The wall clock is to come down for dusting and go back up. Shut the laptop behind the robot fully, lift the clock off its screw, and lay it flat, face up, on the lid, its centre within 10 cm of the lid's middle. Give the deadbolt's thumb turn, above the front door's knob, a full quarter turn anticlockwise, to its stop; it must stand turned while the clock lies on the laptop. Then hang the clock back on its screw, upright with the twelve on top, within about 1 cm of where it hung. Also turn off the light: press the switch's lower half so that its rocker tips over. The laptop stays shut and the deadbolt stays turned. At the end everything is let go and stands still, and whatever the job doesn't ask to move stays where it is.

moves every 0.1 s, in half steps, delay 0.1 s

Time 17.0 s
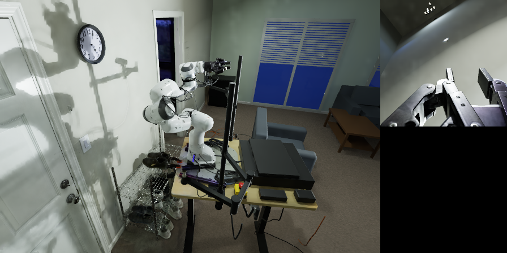C530 R565575587595483474513448584037e454624500

R449466467501508475500e501536475
R454468466503508476500e506532473
R459472467503506479500
R465474467502506482500
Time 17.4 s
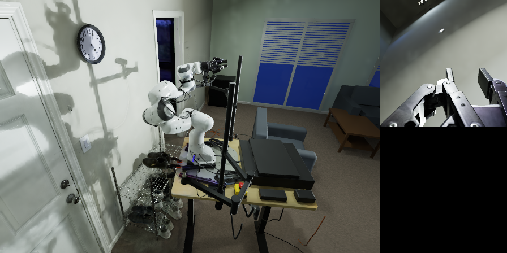C530 R560572588594476475509447584037e453626500

R467474466502506482500
R468474464502508482500
R468474464504508480500
R470476463502508482500e508522476
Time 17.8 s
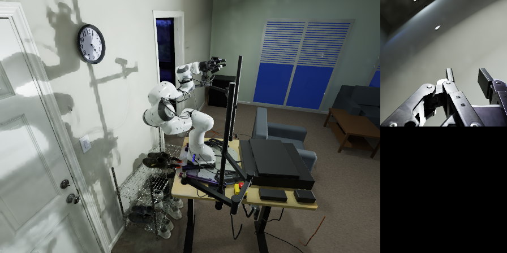C530 R558571589593474476507447584037e454626499

R474478462502508485500e510520475
R478480461504508486500
R482482462502508487500
R485482462502508487500
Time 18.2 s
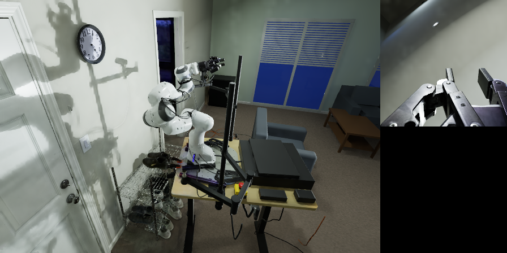C530 R556571589593471476505446584037e454627498

R487482461502508487500
R487482461503508489500
R486486467503506492500
R490492477500504494500
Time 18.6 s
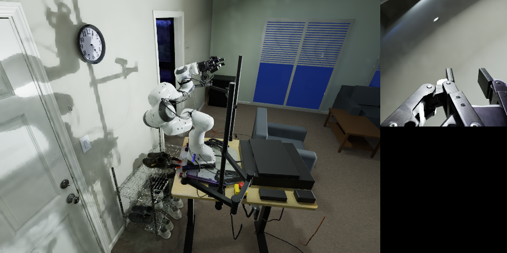C530 R555569586591468473505445584037e455628497

R495496486
R499500493
hold
hold
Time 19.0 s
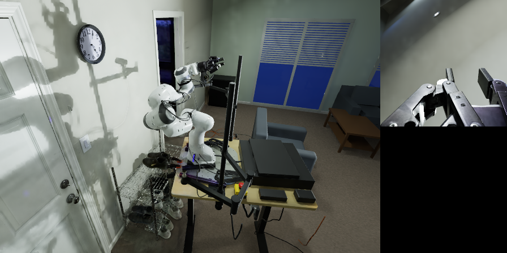C530 R554568584590466472505445583037e455630495

R501500504
R501498504
R501498504
R501498504
R501498504
R501498504
R501498504
R488486511499498496500e497494505
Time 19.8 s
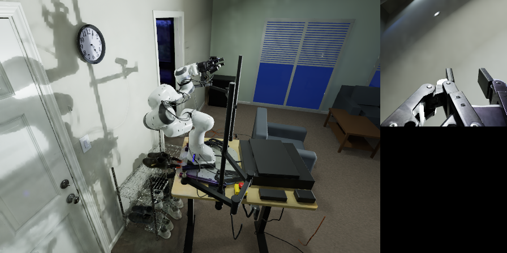C530 R554569584590466472505445584037e455630495

R449454533497496484500e495494510
R384410566494488463500e491494514
R301370605489480440500e486496518
R334398587491482451500e489494515
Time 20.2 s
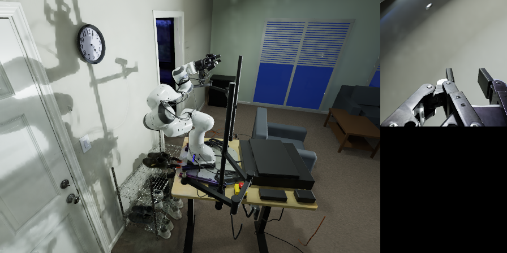C530 R545561588586456475498448585037e454630496

R273394609492474440500e488494519
R197400629492464424500e486494520
R249426609494470439500e489490518
R175450619491460427500e488492519
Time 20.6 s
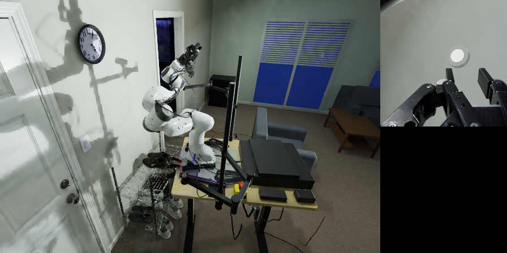C530 R508544603568428488472459587037e452632497

R279476580494470452500e492490515
R182500588492456434500e491492516
R273508564494466454500e494490514
R168546563492450437500e492492515
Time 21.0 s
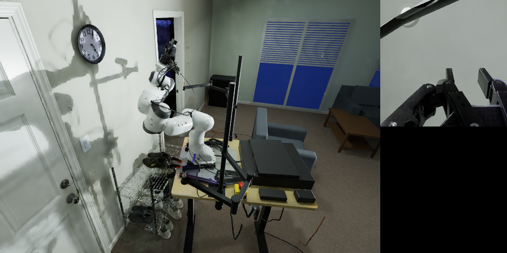C530 R465540615542409502448477582037e450633499

R265542543494462457500e495490512
R175586530491448441500e494492511
R274568517492460461500e498488510
R200614494489448448500e497490508
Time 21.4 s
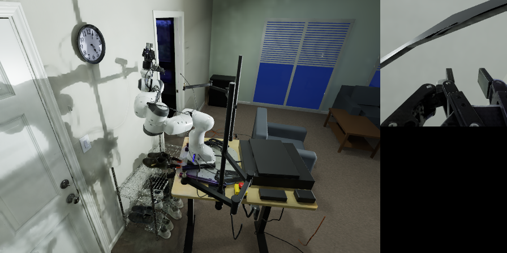C530 R421548620512401511429499571037e449635500

R296584494491460465500e500488508
R240628467488450454500e498488507
R222656438486444451500e498490507
R286626450488454462500e498486510
